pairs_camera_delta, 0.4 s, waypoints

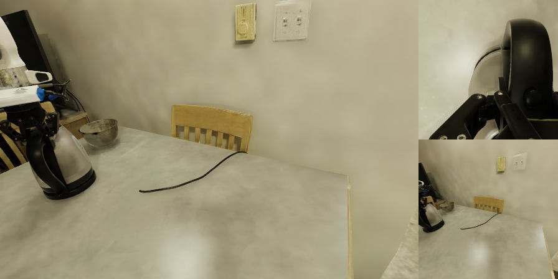R -482 20 597, 7 89 45, -93 23 -30, 39. Camera 444, -7 -89 -46

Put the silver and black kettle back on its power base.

position x=+0 y=+5 z=+3 rotation rx=+0.1 ry=+0.1 rz=+0.0 grip=+14
